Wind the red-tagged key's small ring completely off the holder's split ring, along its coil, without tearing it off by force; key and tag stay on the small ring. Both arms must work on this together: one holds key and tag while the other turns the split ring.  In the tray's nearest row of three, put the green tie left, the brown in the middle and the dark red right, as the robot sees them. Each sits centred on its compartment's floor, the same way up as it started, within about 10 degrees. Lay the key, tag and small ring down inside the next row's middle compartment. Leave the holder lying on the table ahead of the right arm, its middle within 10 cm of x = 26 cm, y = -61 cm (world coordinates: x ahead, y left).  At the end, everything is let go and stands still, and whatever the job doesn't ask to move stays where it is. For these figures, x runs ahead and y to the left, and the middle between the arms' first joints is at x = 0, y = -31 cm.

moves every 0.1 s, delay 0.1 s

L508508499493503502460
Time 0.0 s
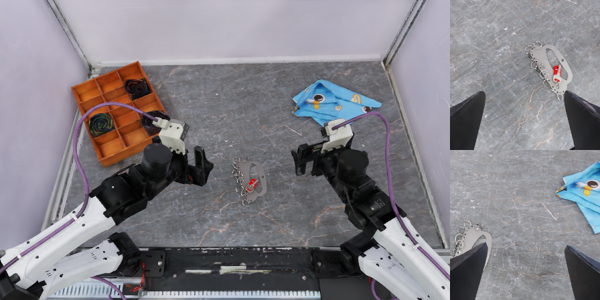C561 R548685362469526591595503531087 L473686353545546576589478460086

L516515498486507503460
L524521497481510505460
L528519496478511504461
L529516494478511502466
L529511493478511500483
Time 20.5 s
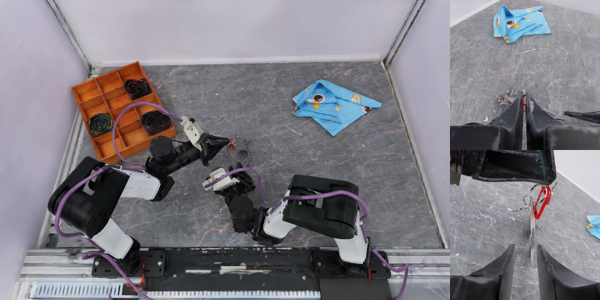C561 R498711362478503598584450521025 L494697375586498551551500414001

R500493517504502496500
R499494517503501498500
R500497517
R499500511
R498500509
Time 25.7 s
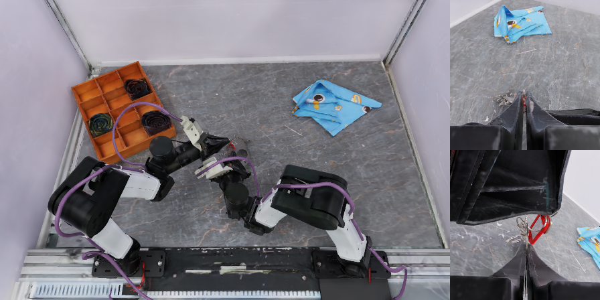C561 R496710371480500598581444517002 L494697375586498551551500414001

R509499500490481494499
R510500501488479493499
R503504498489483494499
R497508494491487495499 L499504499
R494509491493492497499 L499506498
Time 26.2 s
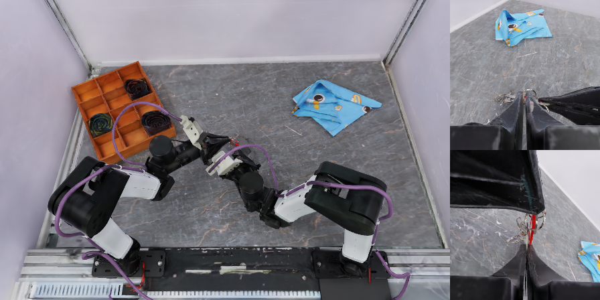C561 R499706372462510592573441536002 L494695376586497551551501414001

R496507491495496498499 L499506498
R498504491496498498499 L499506498
R499499492 L499505498
R499495493 L499505498
R498493493 L499504499
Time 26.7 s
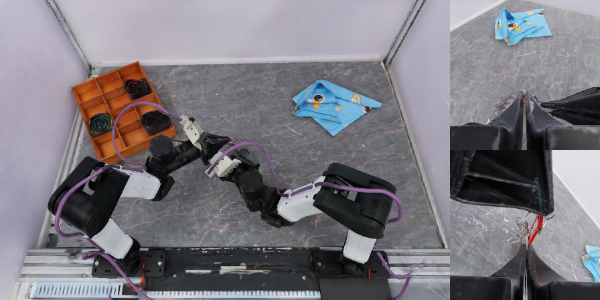C561 R498706370458514589568440542002 L494696375586497551551500414001

R498493493 L499503499
R499493494 L499503499
R502495494 L499502499
R505497494499502502499 L499502499
R506498495499502502499
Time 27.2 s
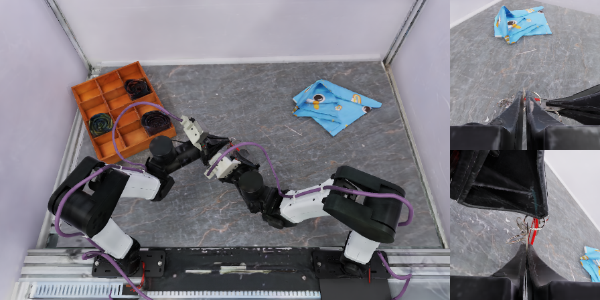C561 R498704368456515589567440543002 L494697375586498551551500414001

R505501496499502501499
R505503496498503501499
R504504497498503501499
R504504497498502501499
R504503497
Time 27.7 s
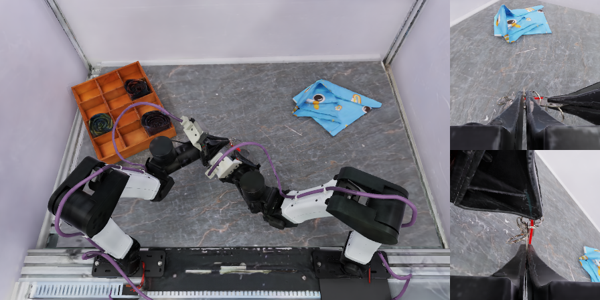C561 R498703368456515589568441543002 L494697375586499551551500414001

R504503497
R503502498
R502502499
R501502499
hold
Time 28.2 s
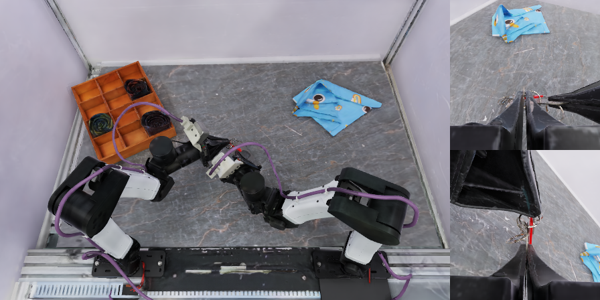C561 R499704367458515589569442543002 L494697374587499550550500413001

hold
hold
L500499502
L500499502
L500499502
L499499502
L499499502
L499499502
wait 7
R502502500501500498499
R503504500502500497499
R504505501502500497499
R504505501503500497499
R505507502503500496499 L499499502
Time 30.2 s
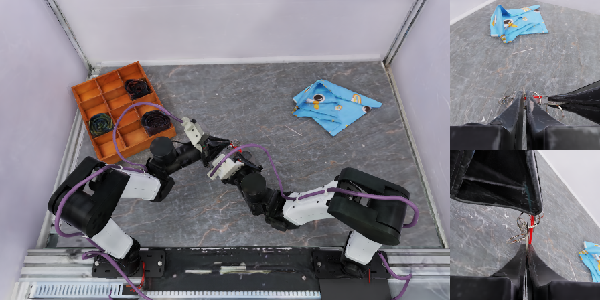C561 R500704367458515589568441543002 L495697374587499549549499413001

R506508503503501494499 L499499502
R507510504503501493499 L498499502
R508511505504501491499 L498499503
R510511505504501490499 L498499503
R511512505504501490499 L498499502
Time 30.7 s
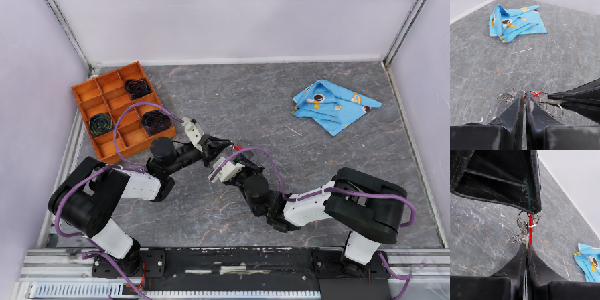C561 R501705367457513589566436541002 L495697374587499549549499413001

R510510507504502490499 L493495506500499501499
R508509508503502490499 L489491508499499502499
R507508508502502491499 L488490509
R507507507503502492499 L489487509500498503499
R507506506503503492499 L491487511501498503499
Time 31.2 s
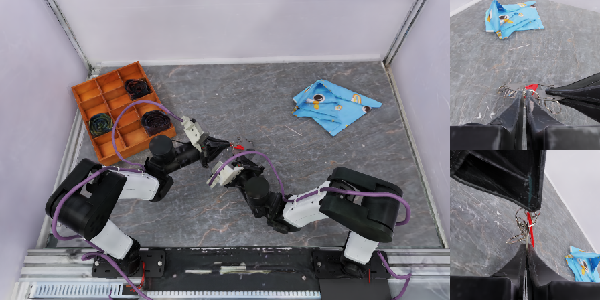C561 R501705367456512589560430539002 L494698373588501547547497412001

R508508506503503491499 L491488512501497504499
R508509506503504490499 L491488512501497504499
R509510506503504490499 L492488512500497507499
R508510505503504490499 L492488512500497509499
R509509506502505491499 L493488512500497511499
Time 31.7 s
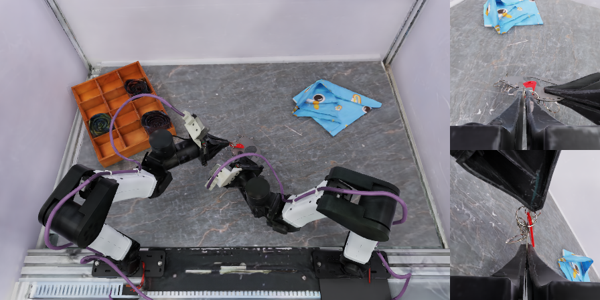C561 R501704367456511589556425536002 L494697373588508546547494412001

R509510505502505490499 L493489512500497512499
R508512504502505490499 L494490512499497513499
R508513504502506489499 L494490512500497514499
R508513504502506490499 L494490512500496514499
R507511504502506490499 L495489510500497514499
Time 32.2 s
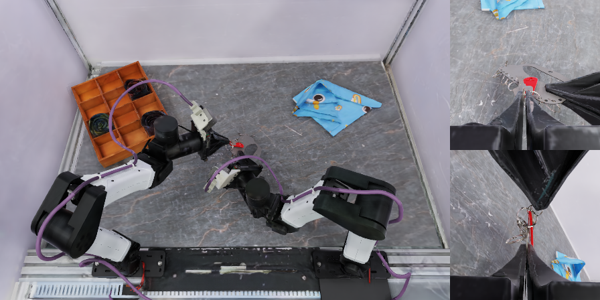C561 R501704368456510589551421534002 L494696374587522544546493412001

R506509504502506491499 L494489511500496514499
R506508504502506491499 L495488511501496514499
R505508503502505491499 L495487511501496514499
R504508503502505491499 L495487512501496514499
R504509503502505491499 L495488512501497513499
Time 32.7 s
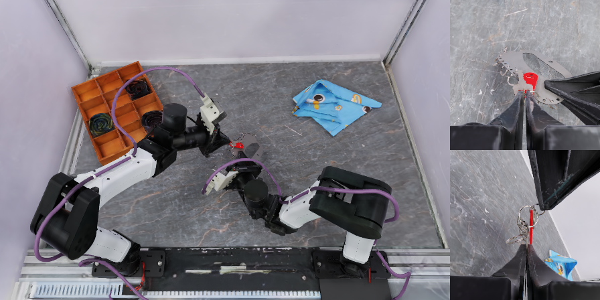C561 R501704368458509590547417531002 L495695374583538541547493412001

R503511503502504491499 L495490513501497513499
R504512502501504491499 L495493513503497510499
R504513502500504492499 L495492513505498507499
R505512502499504493499 L495491512506498504499
R505512503499504494499 L497488513507498503499
